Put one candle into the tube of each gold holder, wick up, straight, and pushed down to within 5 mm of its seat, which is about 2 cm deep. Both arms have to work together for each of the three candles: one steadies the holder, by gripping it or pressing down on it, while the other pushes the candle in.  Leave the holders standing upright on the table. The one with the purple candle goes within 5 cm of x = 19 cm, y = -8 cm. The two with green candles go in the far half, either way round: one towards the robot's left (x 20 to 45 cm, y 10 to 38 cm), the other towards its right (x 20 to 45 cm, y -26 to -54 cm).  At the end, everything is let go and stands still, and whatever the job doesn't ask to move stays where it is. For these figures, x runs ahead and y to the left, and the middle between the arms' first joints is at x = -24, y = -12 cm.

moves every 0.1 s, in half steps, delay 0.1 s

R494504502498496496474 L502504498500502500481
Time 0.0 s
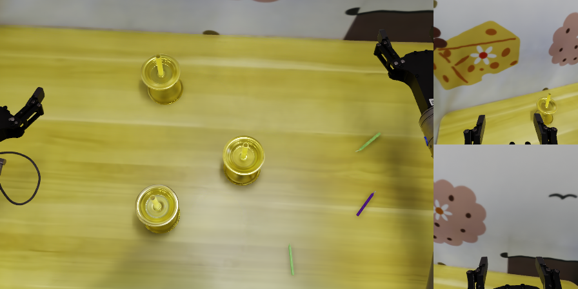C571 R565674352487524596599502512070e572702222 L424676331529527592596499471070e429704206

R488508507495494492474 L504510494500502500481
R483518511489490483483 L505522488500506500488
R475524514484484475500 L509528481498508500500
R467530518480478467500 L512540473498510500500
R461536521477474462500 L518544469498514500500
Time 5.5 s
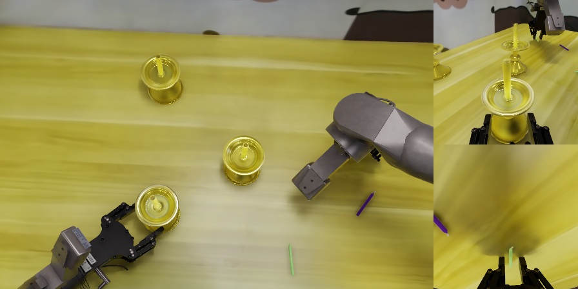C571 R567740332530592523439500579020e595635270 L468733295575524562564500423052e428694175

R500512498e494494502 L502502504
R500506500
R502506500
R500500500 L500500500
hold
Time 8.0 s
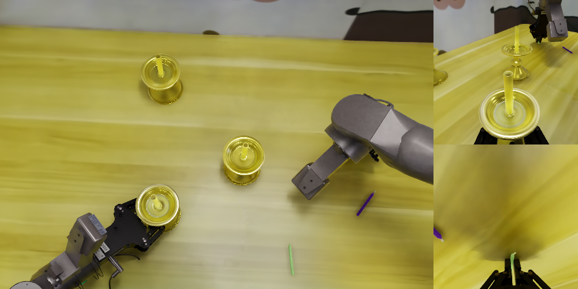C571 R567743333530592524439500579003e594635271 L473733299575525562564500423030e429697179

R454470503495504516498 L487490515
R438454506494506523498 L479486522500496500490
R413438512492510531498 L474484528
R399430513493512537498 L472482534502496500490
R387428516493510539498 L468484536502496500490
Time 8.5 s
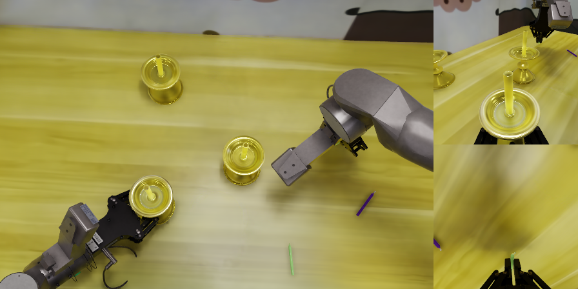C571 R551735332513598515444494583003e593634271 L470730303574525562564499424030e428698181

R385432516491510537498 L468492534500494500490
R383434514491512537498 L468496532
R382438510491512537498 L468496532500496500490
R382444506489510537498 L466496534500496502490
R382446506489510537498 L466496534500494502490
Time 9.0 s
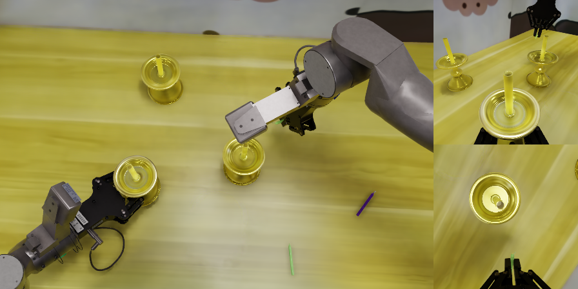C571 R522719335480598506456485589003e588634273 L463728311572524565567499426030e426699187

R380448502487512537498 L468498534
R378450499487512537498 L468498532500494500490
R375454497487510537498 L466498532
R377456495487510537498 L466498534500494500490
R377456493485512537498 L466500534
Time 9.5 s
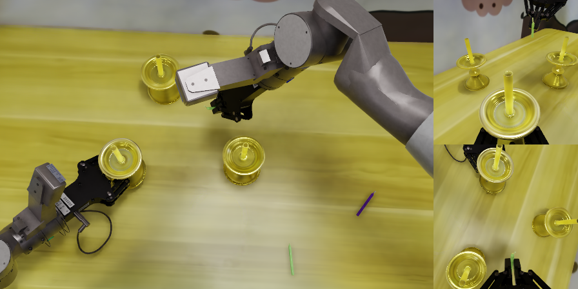C571 R491706334450587499470484594003e578639276 L456727319570524567569500428030e424700193

R377458491485512539498 L468498534500494500490
R375460489485510539498 L466500532
R377460487483510539498 L466500532500494500490
R373462487483512541498 L464504535
R373468487481514543498 L464506535500494500490
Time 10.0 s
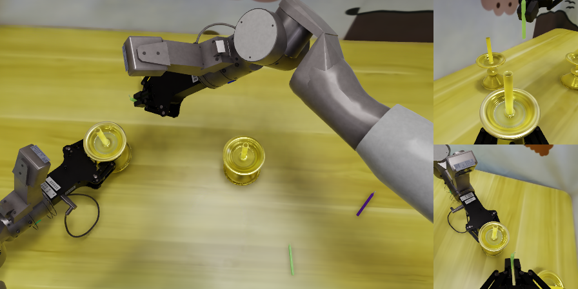C571 R460695332423564495485489598003e566647276 L449727327567525570572500431030e422701200

R399496485481512539498 L470518530
R423520487482512533498 L478530524500496500490
R464532497487508519498 L487532513
R490530497495504508498 L494526504
R502518502 L498516500
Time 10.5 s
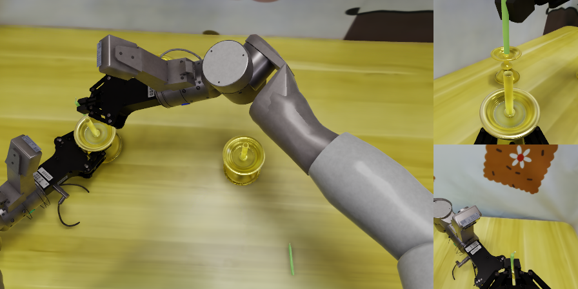C571 R440697330409540496495499600003e555658273 L444732332566524571574500432030e421701206

R502514502498502502498 L500512500
R502506502 L500506500
L498506502
L498506500
L498506500
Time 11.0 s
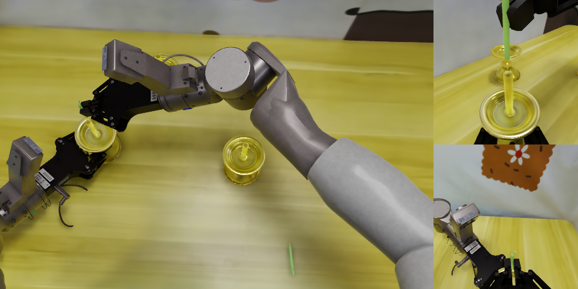C571 R441699330408539497496500600003e555660273 L444733332566524572574500432030e421701206

L498506500
L498506500
L500504500
L500504498
L500504498
R500506498 L500504498
R498514498 L500504498
R498516498 L500504498
R500512500 L500504498
R500508500 L500504498
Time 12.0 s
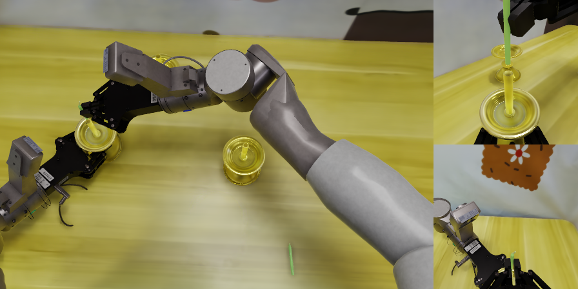C571 R441701330408539497496500600003e554661272 L444733332565524572574500433030e421701206

R500508500 L500504498
R498508498 L500504498
R498508498 L500504498
R500506498 L500504498
R500506498 L500504498
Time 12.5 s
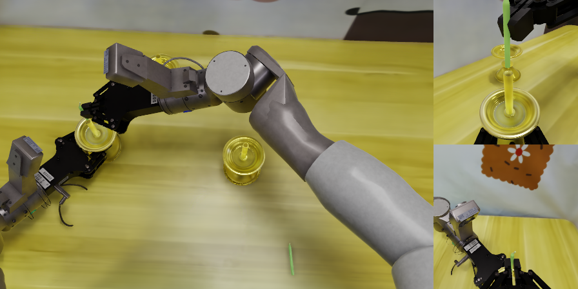C571 R440701330408539497496500600003e554661272 L444733332565524572574500433030e421701206

R500504500 L500504498
R500504500 L500504498
L500504498
L500504498
L500504498
L500504498
R500502500 L500504498
R500504500 L500504498
R500506500 L500504498
R500506500 L500504498
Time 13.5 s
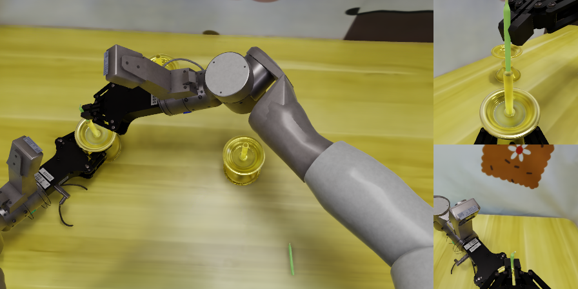C571 R440703330408539497496500600003e553661272 L444733332565524572574500433030e421701206

R500506500 L500504498
R500506500 L500504498
R500506500 L500504498
R500506500
R500510498
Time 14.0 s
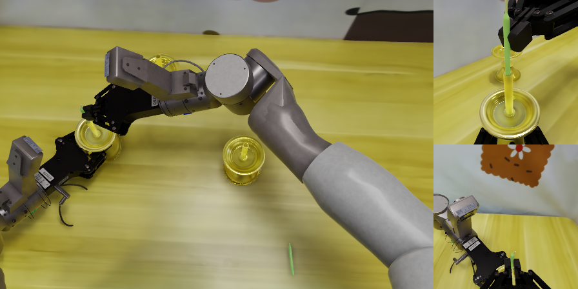C571 R440704330408539497496500600003e553662272 L444733332565524572574500433030e421701206

R500512498
R500514500
R500514500
R500512500
R500512498
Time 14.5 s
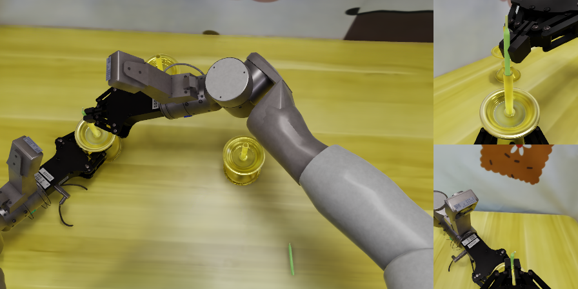C571 R440707330408539497496500600003e551662271 L444733332565524572574500433030e421701206

R500508500
R500508500
R500506500
R500508498
R500500500
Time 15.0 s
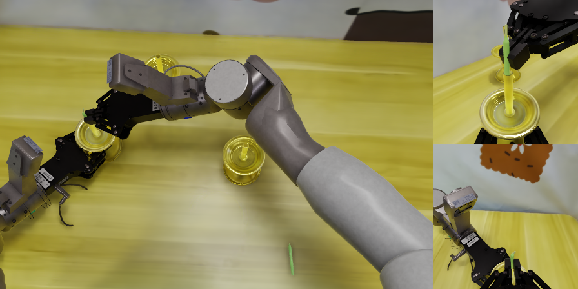C571 R440708330408539497496500600003e550663271 L444733332565524572574500433030e421701206

hold
hold
hold
R500500500500500500522 L500502498498500500522
R502500500500500500522 L498502498500500500522
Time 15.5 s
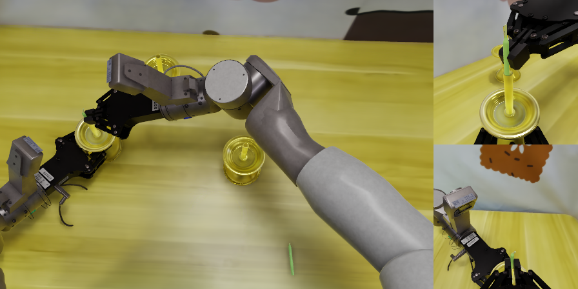C571 R440708330408539497496500600005e550663271 L444733332565525572574500433032e421701206

R502498500500500500517 L496496496502500500517
R504498500 L494496496
R512494503 L483494487
R518490505 L472494478
R534484506502498500500 L453494457
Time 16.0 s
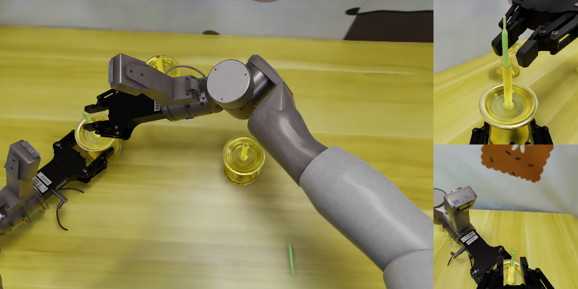C571 R442708330408539496496500600024e553663271 L442734330565525571574500433051e421701204

R546476505502496500500 L444494440
R573486483510480493508 L468492420500504500500
R591498459517464485508 L500490410500508498500
R595512451521456480506 L529490424502516496500
R589516448523456480500 L542494441500520496500e474480470
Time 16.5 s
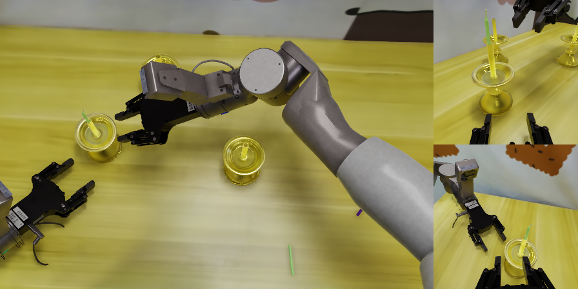C571 R458707323413547482477494597031e564660273 L436733313569524568571499429051e417698193

R582522444523456478500 L554494464500522498500e465480490
R582524442521454478500 L560498472500524498500
R582524442521454480500 L567496485500526496500
R582528444521456480500 L570492497502524498500
R584532444521454480500 L573492509502522498500e473496538
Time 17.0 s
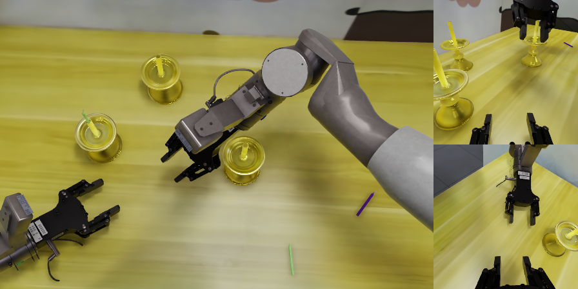C571 R479714308436566461438485577032e573653274 L450733304582522553555496417051e413696192

R584532442521454482500e530454506 L575492513502522498500e469494546
R586536444519454483500e530450506 L577494517500524500500
R597540447519452481500 L582492524502522500500
R599542447517450481500 L584490530504520500500
R599542447513450483500 L588490532502518500500e505506564
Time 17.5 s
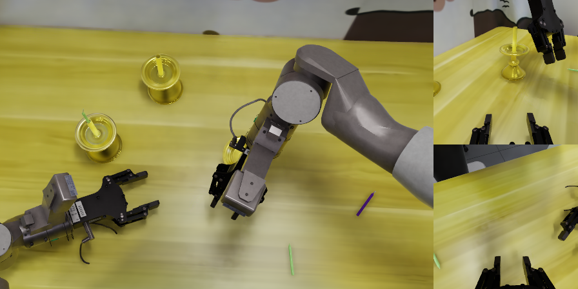C571 R501724294467582453410487542032e580645274 L469733308590522537539496408051e411696203

R599542449511452483500e522466498 L593492534502514502500e507504564
R601542451511452485500e522462498 L595494533504514504500
R588532462509460487500 L582494526504512504500
R566524469505470492500 L564492524504508502500
R541514479504482496500 L539492517
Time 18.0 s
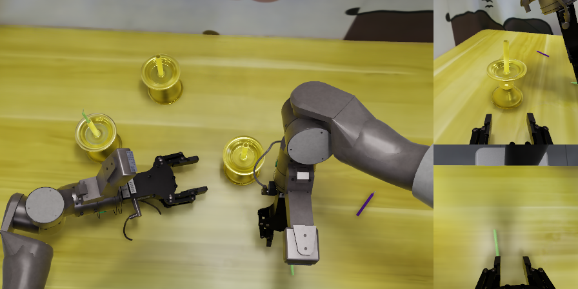C571 R524734282497589454400498502032e586640274 L490733314593524527529499404051e415699216

R525508484502488498500e496466504 L527494512
R512502493e490466507 L513496507e493496513
R508498501 L506496504e491494509
hold
R496498498 L500494502
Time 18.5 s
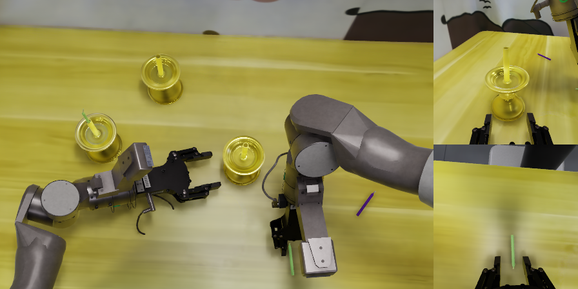C571 R529736280502589455400500495032e586636274 L495733316593524527528499404051e416699220

R496498500 L500494502
R496498500 L500494502
L500494502
L500496502
hold
hold
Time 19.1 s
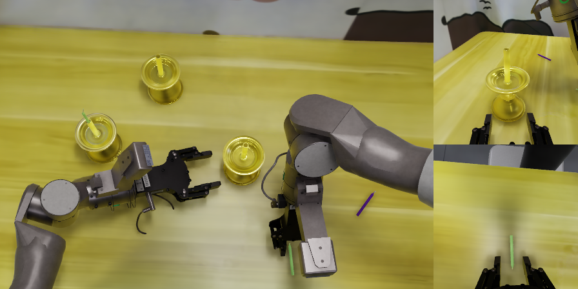C571 R529736280502589455400500495032e586636274 L495732316593524527528499404051e416699220

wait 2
R500504500500500500487 L504500502
R500508498500500500487 L508500501
R500512496500500500491e482482507 L512502503
R500514494e475476510 L512504503
R504510502 L512504503
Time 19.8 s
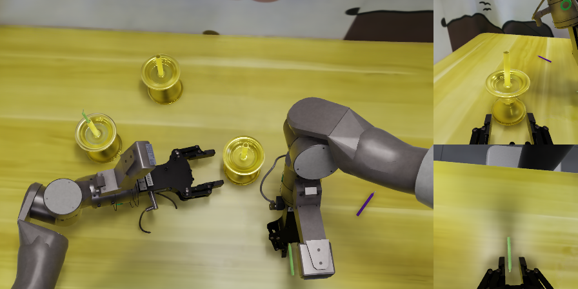C571 R528737279501589455400499495020e584635274 L496732317594523527527500404051e417699220

R504510502 L512504503
R500510498500498498500 L512504503
R500512496e484498505 L510506503
R500514496e484498505 L510506503
R504514500 L512506503
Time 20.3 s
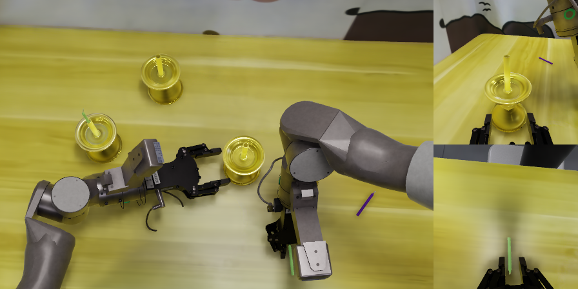C571 R528740279502589455400500494019e581634276 L499732318594523527527500404051e418699221

R504512502 L512504503
R502512498 L512504503
R502512496 L510506505
R502510496 L512506503
R502510498 L512504503
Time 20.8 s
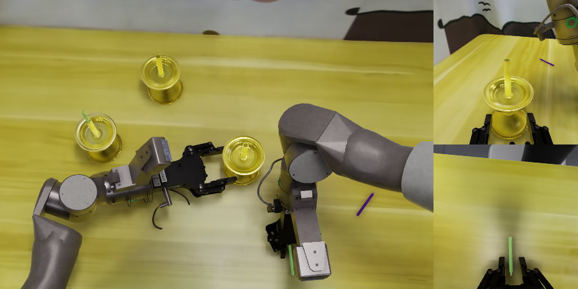C571 R528742279503589455400500494019e580634276 L502732318594523527527500404051e420700223

R502510498 L512504503
R500500500 L500500500
L500500500
R502498500
hold
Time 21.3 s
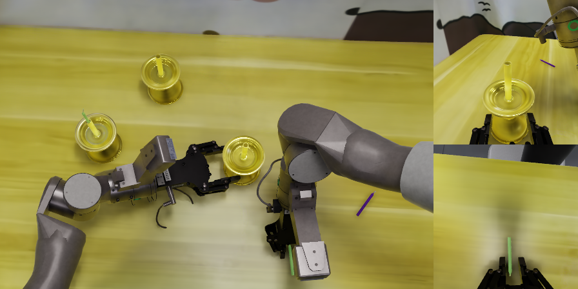C571 R528742279502589455400500494018e580634276 L504732319593524527527500404051e421700223

hold
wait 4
R500502498 L512502503
R500502496 L527504508
R500504496500500502492 L535504510
R500506498500500502492 L533504510
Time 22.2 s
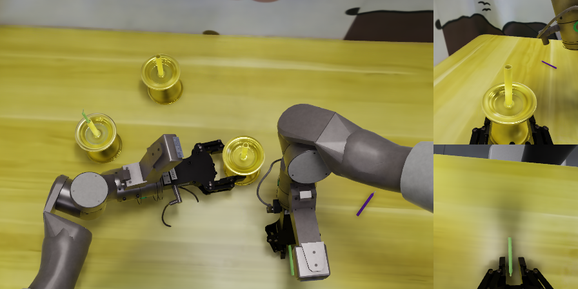C571 R528742279503589455400500494017e580634276 L507732320593524527528499404051e422700224

R500506498500500500492 L523504506500500500485
R498506498 L514502503500500500485
R498506500500500500491 L506502502500500500473
R498506500500500500493 L504502500500500500481
R498504500 L502502500500500502488
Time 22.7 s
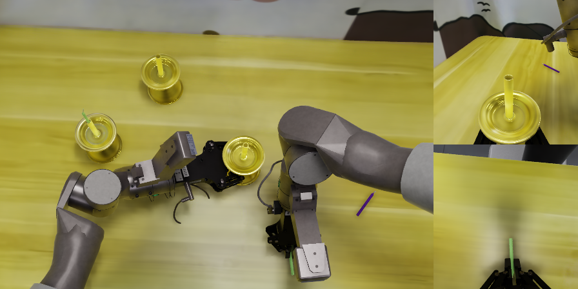C571 R528743279503589455400500494003e580635276 L511733321593524527528500404030e425701226

L500502500500500502491
L500502500500500500491
L500502498500500500491
hold
hold
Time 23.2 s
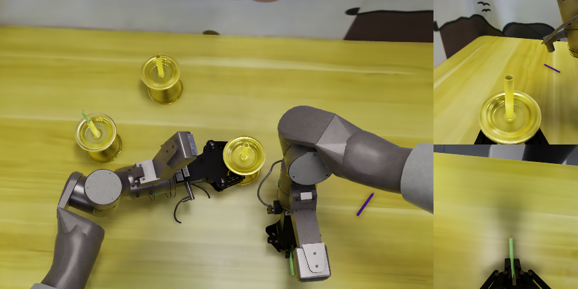C571 R528743279503589455400500494003e580634276 L511733321593524527528500404030e425701226

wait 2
R503494508504500500498 L508498501
R505486516510502497498 L516494503
R511466537522504496498 L534486506
R512452551530504496498 L547478509502502500490
R517436569540506495498 L561472516502504498490
R520428579548508493498 L570470525502506498490
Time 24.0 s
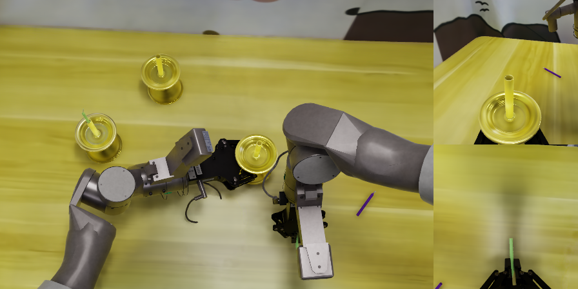C571 R531736287506596471400505497003e584627274 L518731322593525526527499404030e429701228

R524424581552510492498 L572478529
R523428577552508492498 L570482531502504500490
R527430572550508492498 L568486527
R527432570550508492498 L566486529502504498490
R529432568550508492498 L560488526
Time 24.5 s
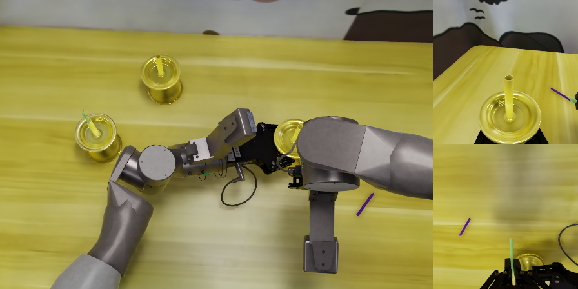C571 R538719307512598515401511510003e592612268 L535728328594525523524500403030e439699238

R529432566550508492498 L554488524502504500490
R531430564550508494498 L548486523e523476544
R530430560550510494498 L542486523500504498490e517474545
R530434556550510492498 L531490520502506500490
R528438554550508492498 L525492518
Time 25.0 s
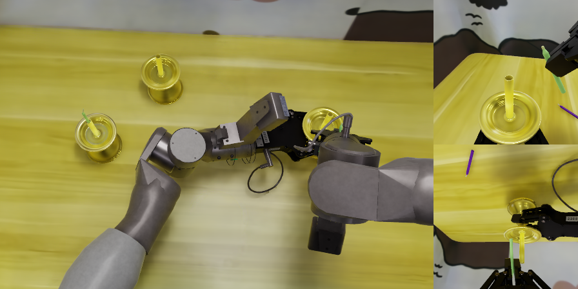C571 R545702324521580555403509524003e595605264 L546727333595524520521499402030e446695248

R526452550550508494498 L527498516502504500490
R525464548550508494498 L529506512
R518500531538504493498 L529518508
R511530515528502494498 L526528506e524478526
R504540504514502497498e474538528 L516524505498498498490e514480523
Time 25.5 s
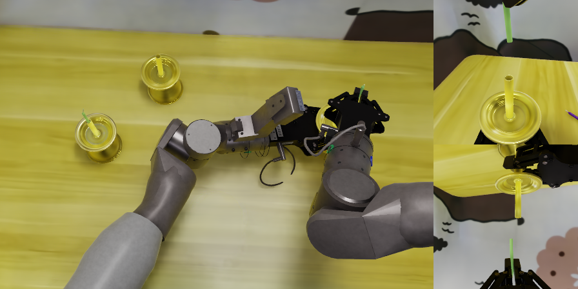C571 R552693337529548583406501533003e589605267 L554731336595524519519500402030e452690254

R500538498506500498498e485534519 L506518504
R498524498 L502508502
R498518498502500500498 L502506502
R498508502 L500506502
R498506500 L500504502
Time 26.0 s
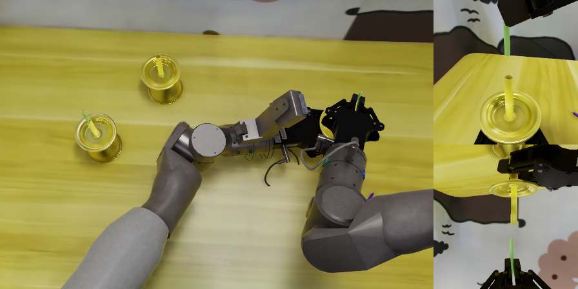C571 R552698336530545584406500533003e586610270 L555733336595523519519500402030e454688256

L498504500
L498504500
L498504500
L498504500
L498504500
L498504500
L498504500
R498508500 L498504500
R494516498 L498504500
R496518496 L498504500
R498512498 L498504500
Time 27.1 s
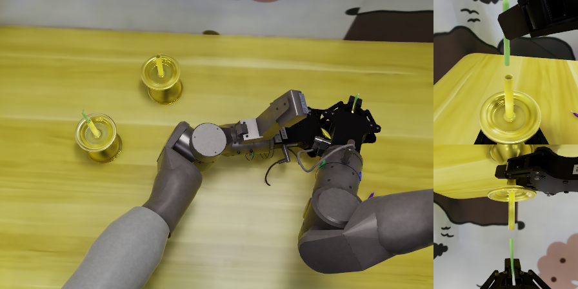C571 R551700336530544584406500533003e585611271 L555733336595523519519500402030e454688256

R500508500 L498504500
R500506500 L498504500
R500506500 L498504500
R502504500 L498504500
L498504500
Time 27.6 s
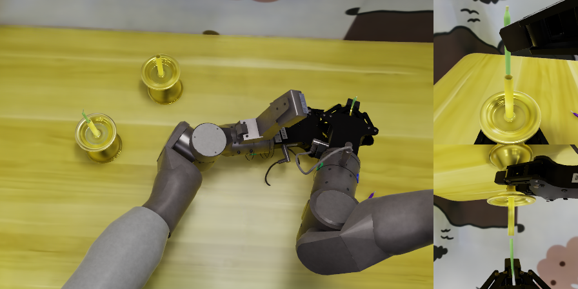C571 R551702336530545584406500533003e584613272 L555733336595523519519500402030e454688256

L498504500
L498504500
L498504500
L498504500
L498504500
L498504500
L498504500
R500502500 L498504500
R500504498 L498504500
R500504500 L498504500
R498506500 L498504500
R498506500 L498504500
R498506500 L498504500
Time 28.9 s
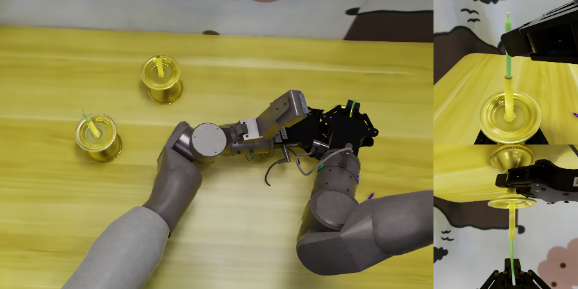C571 R551703336530545584406500533003e584613272 L555733336595523519519500402030e454688256

R500506500 L498504500
R498506500 L498504500
R498508500 L498504500
R498512500e506516502 L498504500
R498514500e506518504 L498504500
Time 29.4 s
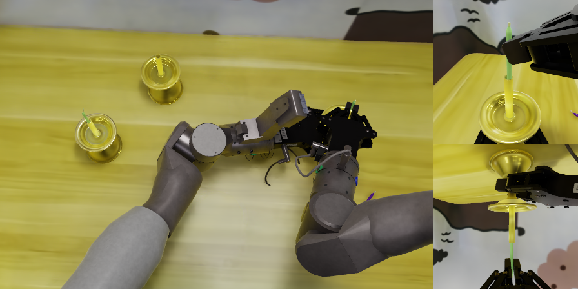C571 R551705336530544585406500533003e583615273 L555733336595523519519500402030e454688256

R502516500 L498504500
R500512500 L498504500
R500510500 L498504500
R498508500 L498504500
R498506502 L498504500
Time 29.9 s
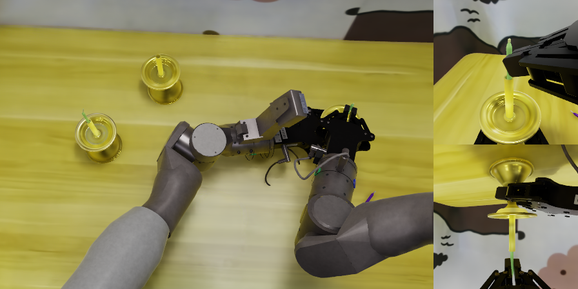C571 R551708336530545584406500533003e584618273 L555733336595523519519500402030e454688256

R498508500 L498504500
R500510498e508514499 L498504500
R500500500 L498504500
R500500500500500500498 L498504498
L498504498
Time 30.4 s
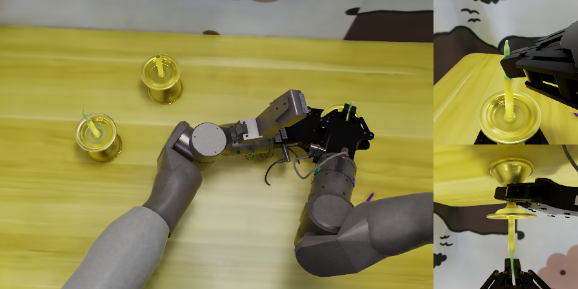C571 R551708337530544585406500533003e584619273 L555733336595523519520500402030e454688256

L498504498
L500504498
L500504498
R500500498500500500522 L500502498500500500523
R500500498500500500522 L500498500500500498523
